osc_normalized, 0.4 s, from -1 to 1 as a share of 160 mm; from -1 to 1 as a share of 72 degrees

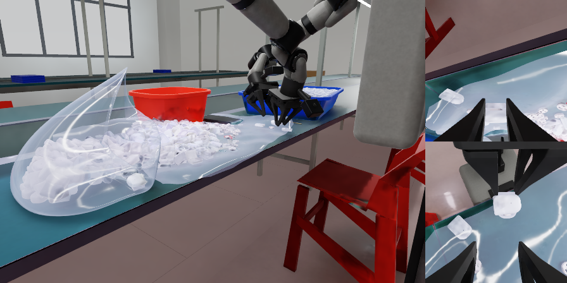R 337 -182 59, -57 26 -78, 42 91 1, 41. L 274 -141 44, 30 -15 -94, 38 92 -3, 21. Camera -100 601 213, 62 -73 -27, -76 -65 0

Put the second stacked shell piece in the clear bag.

[0.009, -0.031, 0.007, -0.022, -0.060, 0.020, 0.09, 0.040, 0.561, 0.138, -0.001, 0.104, 0.181, 0.75]
